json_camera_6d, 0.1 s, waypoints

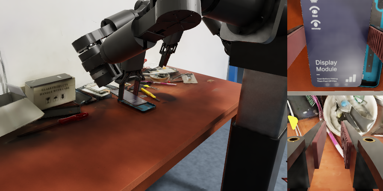R 98 -161 1298, -26 77 58, 66 -30 69, 19. L -65 5 1089, -15 91 39, 70 -18 69, 74. Camera 478, 0 -92 -40
{"right": {"position": [0.098, -0.161, 1.298], "rotation": [-0.700, -0.567, 0.434, 0.664, -0.296, 0.686], "gripper": 0.019}, "left": {"position": [-0.065, 0.005, 1.089], "rotation": [-0.701, -0.375, 0.606, 0.696, -0.180, 0.695], "gripper": 0.074}}

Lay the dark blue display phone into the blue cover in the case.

{"right": {"position": [0.098, -0.161, 1.298], "rotation": [-0.701, -0.566, 0.434, 0.664, -0.297, 0.686], "gripper": 0.020}, "left": {"position": [-0.053, 0.008, 1.097], "rotation": [-0.692, -0.371, 0.619, 0.708, -0.178, 0.684], "gripper": 0.070}}
